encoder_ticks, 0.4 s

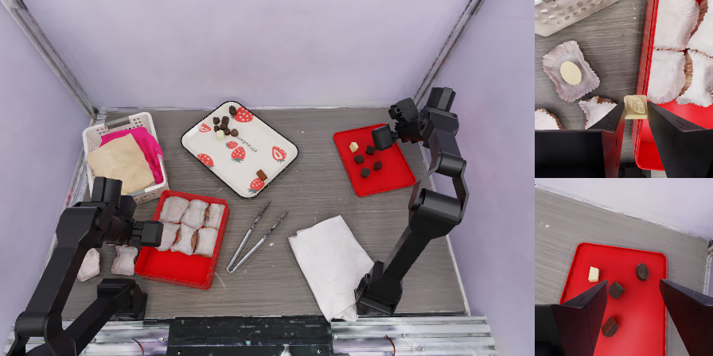R joints -22 112 85 -31 -24 -37, 473 -423 132, 60 20 -78, 36 -93 4, 50. L joints -1 53 41 -65 1 3, 165 300 100, 22 -2 -98, -8 -100 0, 18. Camera -115 -48 920, 48 0 -88, -1 -100 0
1794,3325,3015,1693,1774,1622,50,2034,2652,2511,1306,2056,2086,18

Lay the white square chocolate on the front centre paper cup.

1794,3325,3015,1693,1774,1622,50,2352,2562,2405,1282,2106,2374,12
